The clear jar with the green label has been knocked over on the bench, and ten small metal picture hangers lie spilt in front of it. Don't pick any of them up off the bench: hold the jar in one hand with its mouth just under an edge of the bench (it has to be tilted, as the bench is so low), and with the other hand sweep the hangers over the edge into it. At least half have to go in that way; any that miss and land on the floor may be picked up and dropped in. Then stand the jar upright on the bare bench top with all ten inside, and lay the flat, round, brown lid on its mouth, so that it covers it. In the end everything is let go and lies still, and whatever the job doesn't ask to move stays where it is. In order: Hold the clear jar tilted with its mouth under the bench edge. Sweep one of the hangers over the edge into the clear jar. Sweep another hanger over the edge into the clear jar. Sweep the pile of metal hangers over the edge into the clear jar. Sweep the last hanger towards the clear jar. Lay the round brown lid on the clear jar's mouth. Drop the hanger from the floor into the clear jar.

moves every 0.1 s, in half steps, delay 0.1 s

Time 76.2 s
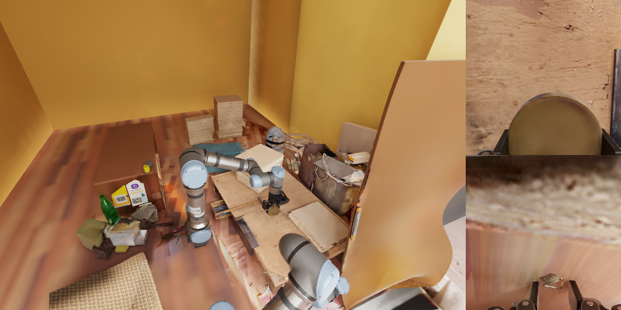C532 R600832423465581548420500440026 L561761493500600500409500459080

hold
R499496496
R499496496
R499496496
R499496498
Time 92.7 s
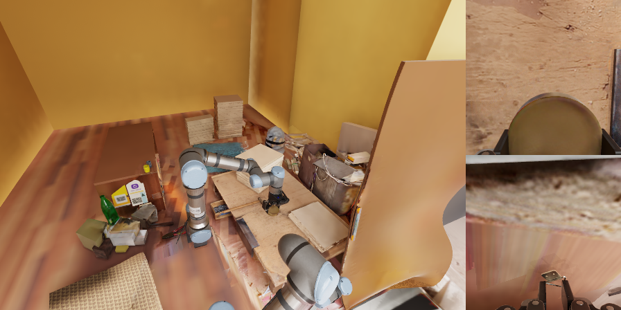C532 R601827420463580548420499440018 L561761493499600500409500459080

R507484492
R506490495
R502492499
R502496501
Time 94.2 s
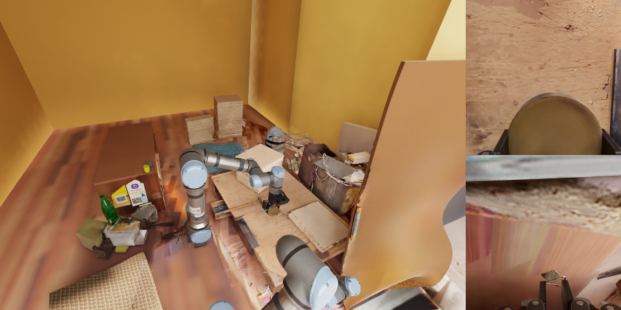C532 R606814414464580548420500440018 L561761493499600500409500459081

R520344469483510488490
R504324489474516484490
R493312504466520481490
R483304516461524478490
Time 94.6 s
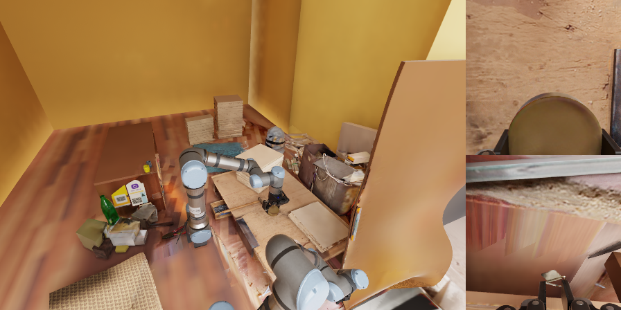C532 R609798411469585544418499443018 L561761493499600500409500459081

R477300520459526477490
R468308530459524477490
R464314537461524478490
R446346559469520480490
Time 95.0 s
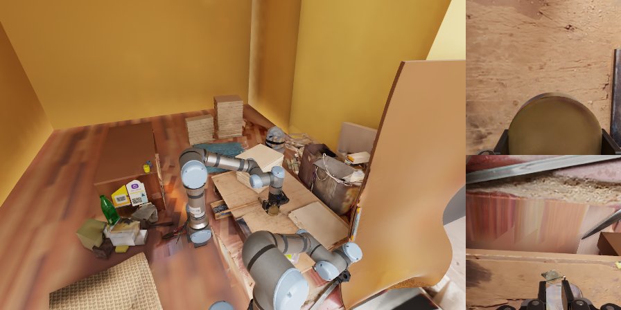C532 R606772414483594529412498453018 L561761493499600500409500459081

R433372576474516484490
R413414601483512488490
R396448621490508493490
R397478619493504496490
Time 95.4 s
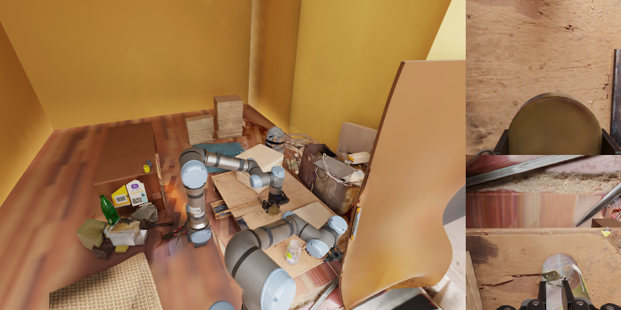C532 R598758424491597520409500459018 L561761493499600500409500459081

R401498612
R424516583
R446528561
R466536536
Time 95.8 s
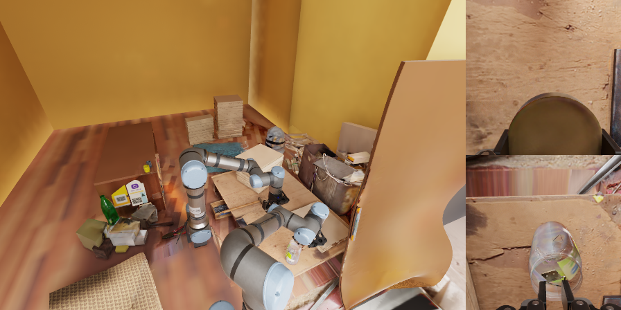C532 R587757437492598519409500459018 L561761493499600500409500459081

R481542519
R489536509
R494528505
R496518501500500500525
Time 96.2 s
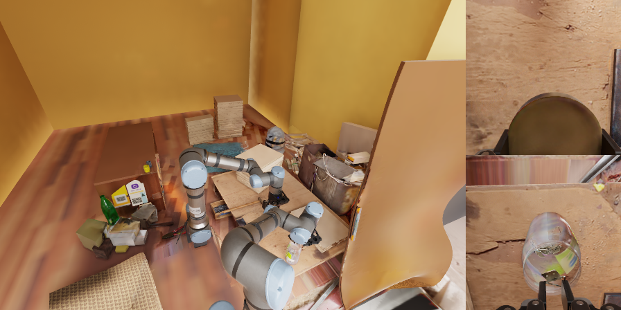C532 R585761439492598519409500459018 L561761493499600500409500459081

R498512499500500500525
R498508499500500500525
R499506498500500500525
R499504498499500502514
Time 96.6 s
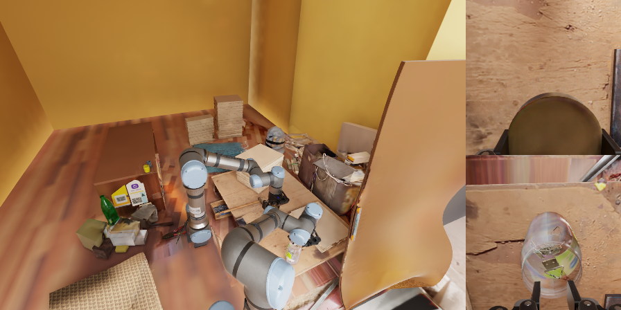C532 R584762439492598519409501459043 L561761493499600500409500459081

hold
hold
hold
hold
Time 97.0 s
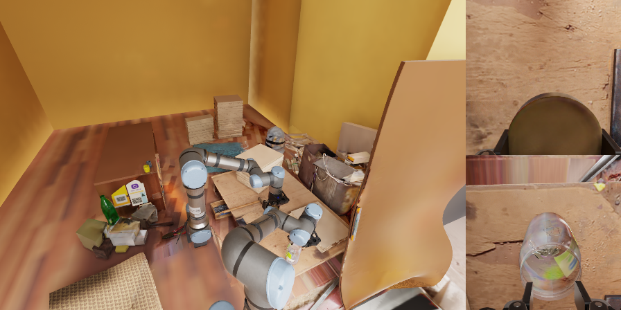C532 R584763439491598519409500460043 L561761493499600500409500459081

hold
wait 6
R504492493
R507484483
R519464458
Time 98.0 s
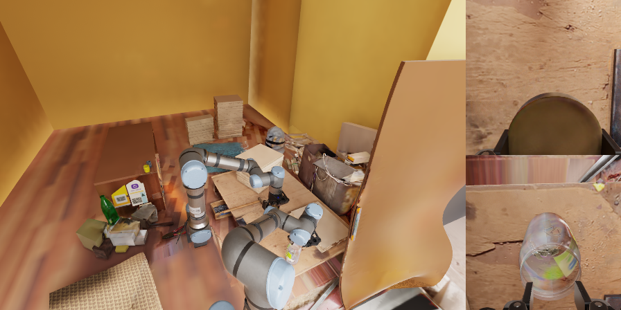C532 R585762439491598519409499459043 L561761493499600500409500459081

R531446434
R546452397 L502500492
R557462369 L505500485
R558488351504504499500 L514500467
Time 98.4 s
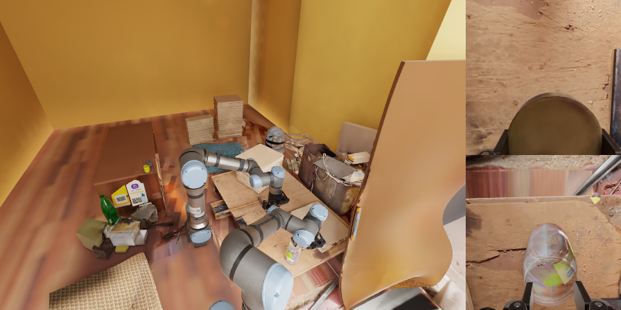C532 R589757430491598519409499459043 L561761492499600500409500459081

R555510341508510500500 L522500448
R534532354516522501509 L535500425
R517544369525530501509 L544500405
R492558389537544503520 L551500388
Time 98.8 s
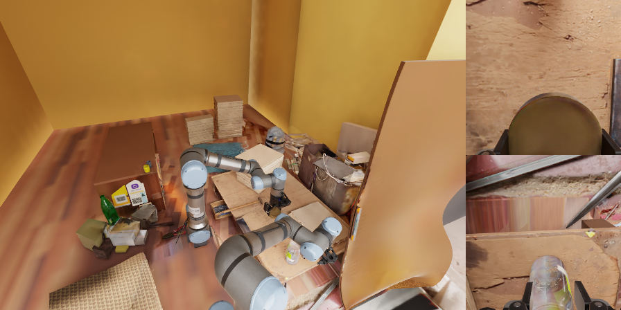C532 R594758414492597522407501463043 L563761487500600500409500459081

R473566404545554503520 L555500377
R457574414551562503523 L556500373
R447578421557568505522 L556502371
R441578426559570506523 L551502382
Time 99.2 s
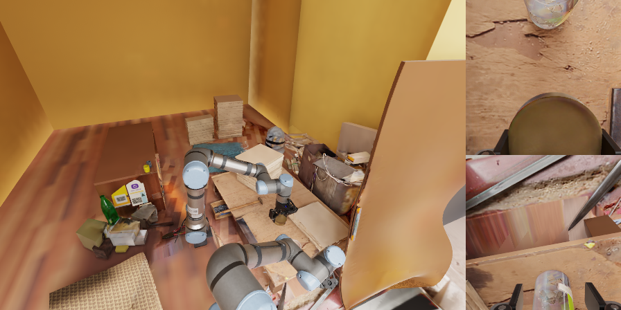C532 R592767401499591542401504487063 L570761471500600500409500459081

R438576429559570506522 L548502391
R445562441549560504516 L536500415
R452552452541548504514 L528500435
R466532467527532502505 L517500457
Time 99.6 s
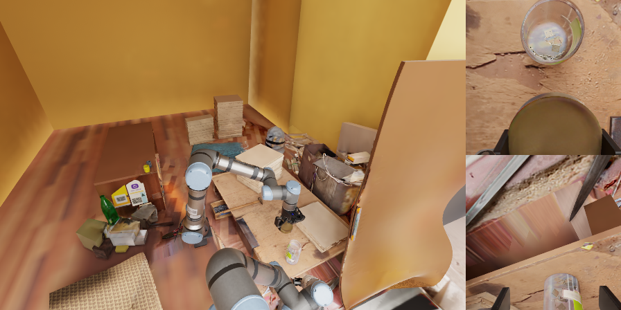C532 R587775394510580559401503513084 L575761460500600500409500459081

R477520478516520501500 L510500474
R487510488508510500500 L506500487
R492506493504506501500 L504500493
R495504496
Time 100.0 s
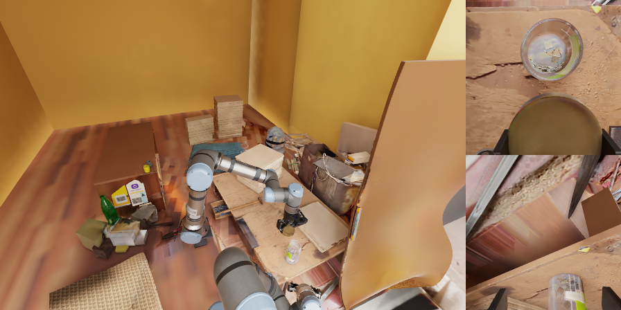C532 R583778390516575565403501524088 L577761456500600500409500459081

hold
hold
hold
hold
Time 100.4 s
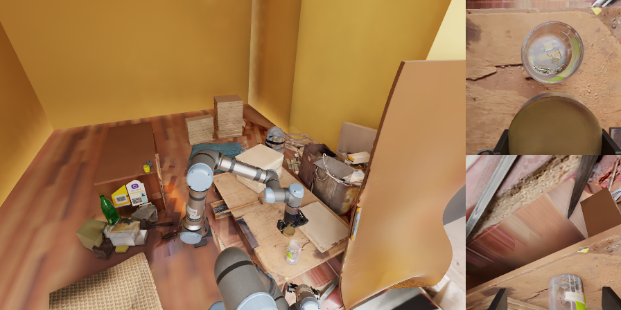C532 R583779390517574565403500525088 L577761456499600500409500459081

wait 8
L502500492
L507502485
L515502465
L525502445
L536504423
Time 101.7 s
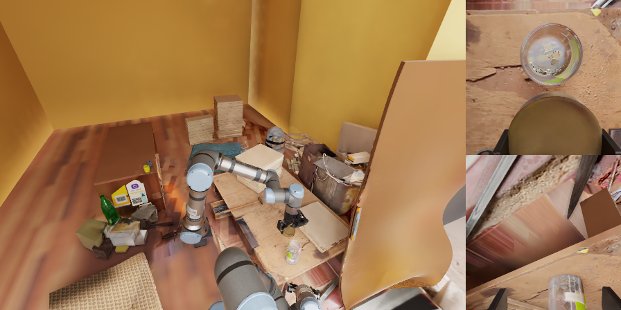C532 R583779390516575565403500525088 L577761454499600500409500459081

L543504407
L541508408
L536510415
L527520439
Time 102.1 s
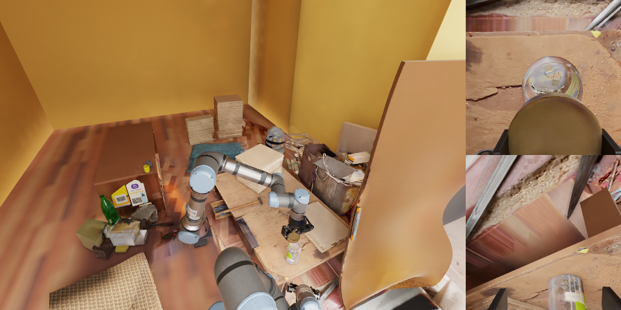C532 R583779390517574565403500525088 L583761443500600500409500459081

L517526457
L511528476
L509528486
L504520493
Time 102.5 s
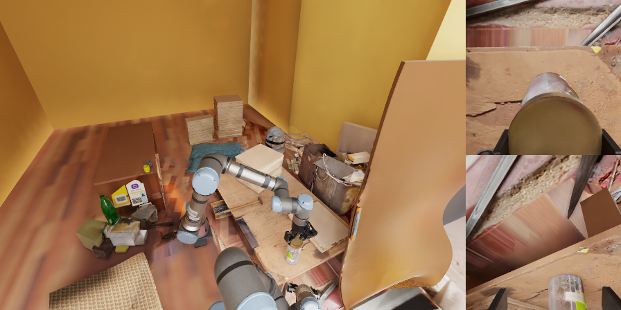C532 R583779390517574565403500525088 L584764439500600500409500459081

L502516494
L501512496
L501508498
L501506498
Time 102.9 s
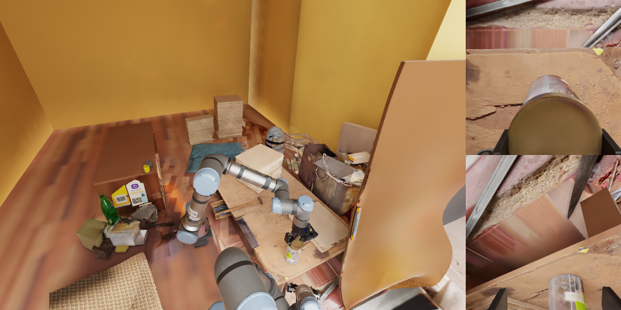C532 R583779390517574565403500525088 L585766438500600500409500459081

L501504498
hold
hold
hold
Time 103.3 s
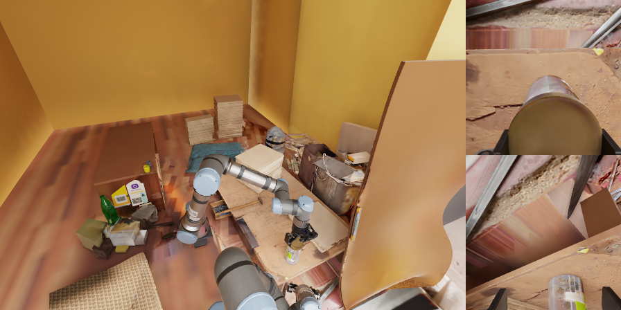C532 R583779390517574565403500525088 L585766438499600500409500459081

hold
hold
hold
L500498500498500499514
L500498500498500499507
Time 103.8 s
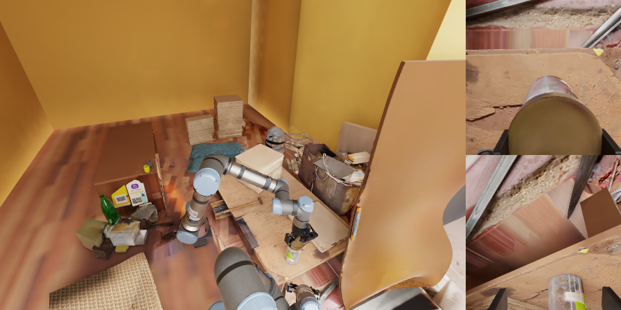C532 R583779390517574565403500525088 L585766438499600500409500459081

L500500500500500500507
L499500502500500500507
L499488502501500498506
L499476502
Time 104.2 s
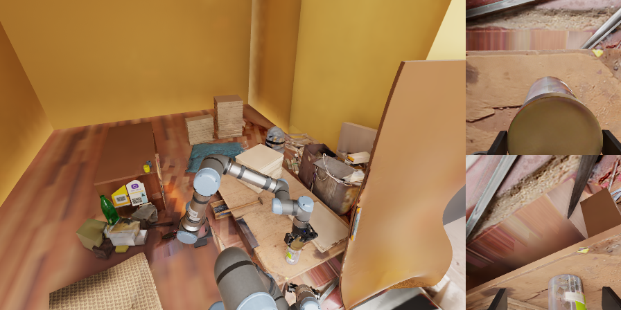C532 R583779390517574565403500525088 L585766438499600500409499459087

L499448504
L498426508
L490416526
L480414544
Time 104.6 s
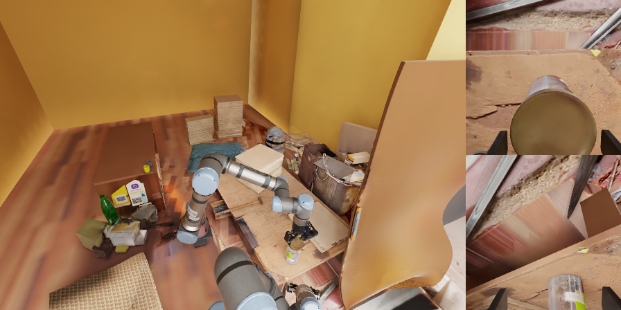C532 R583779390517574565403500525088 L585761438500600500409500459087

L467424574
L458436596
L459452592
L463468581
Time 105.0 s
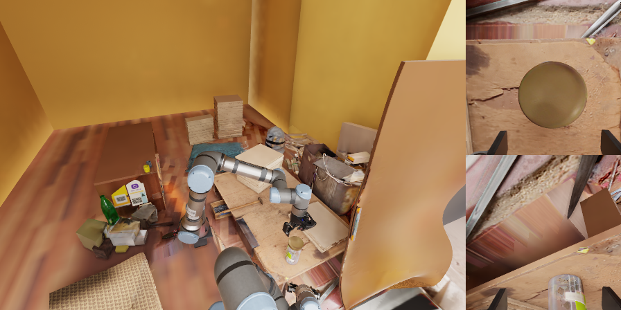C532 R583779390517574565403500525088 L581751447500600500409500459087

L473480554
L483490535
L490496518
L493498508
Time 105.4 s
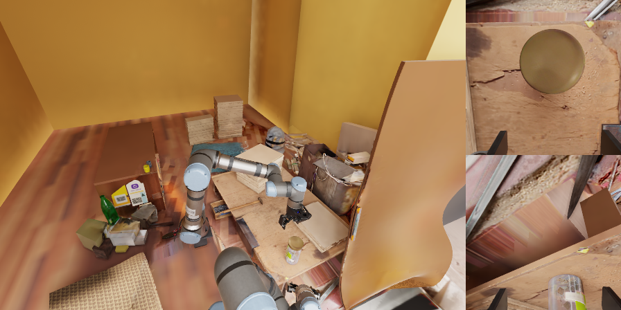C532 R583779390517574565403500525088 L578749454501600500409500459087

L496500505
L497500503
hold
hold
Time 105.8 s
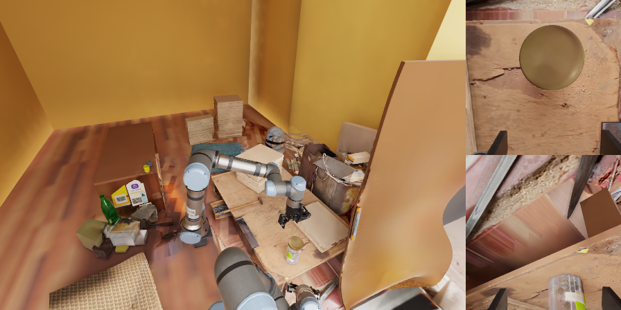C532 R583779390517574565403500525088 L578748454500600500409500459087

hold
hold
hold
hold
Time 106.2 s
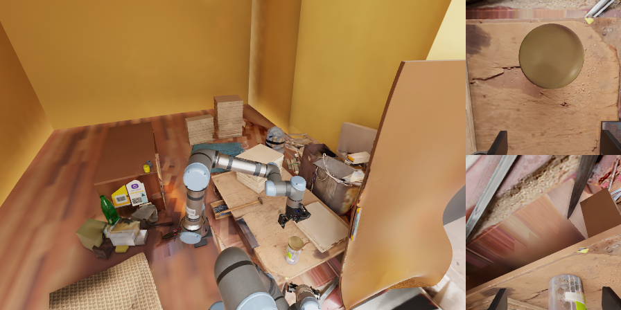C532 R583779390517574565403500525088 L578749454500600500409500459087

hold
hold
hold
hold
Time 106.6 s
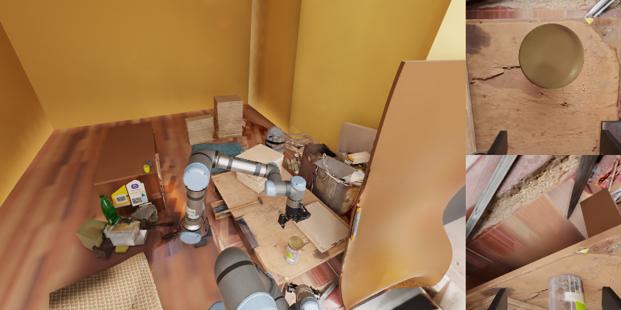C532 R583779390517574565403500525088 L578749454500600500409500459087

hold
hold
hold
hold
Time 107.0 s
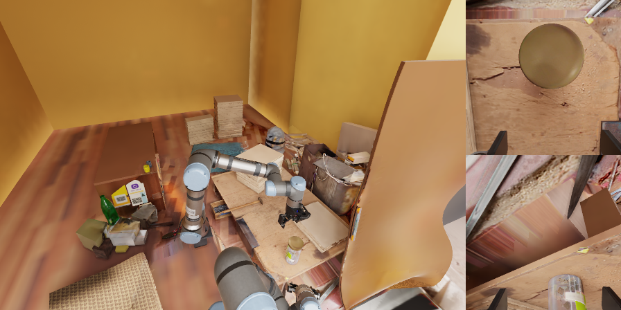C532 R583779390517574565403500525088 L578749454500600500409500459087

done
